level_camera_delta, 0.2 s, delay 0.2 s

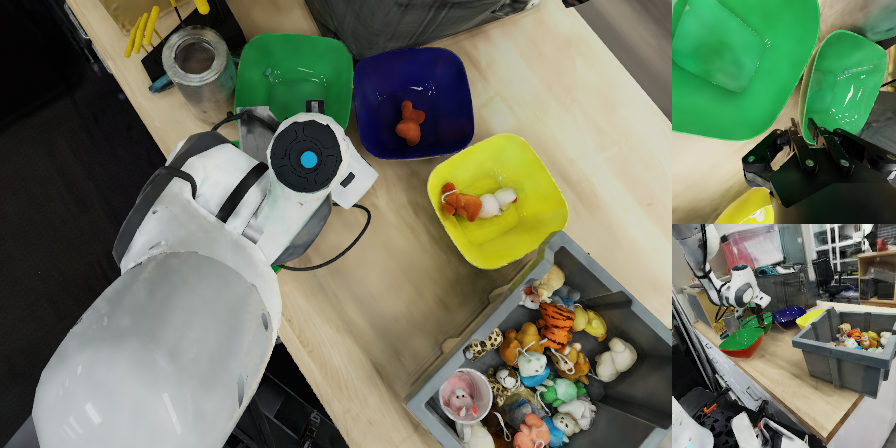R -28 778 283, -1 93 37, -4 -37 93, 27. Camera 863, 0 98 19, 100 0 0

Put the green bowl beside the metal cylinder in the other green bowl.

R500500500500501500473
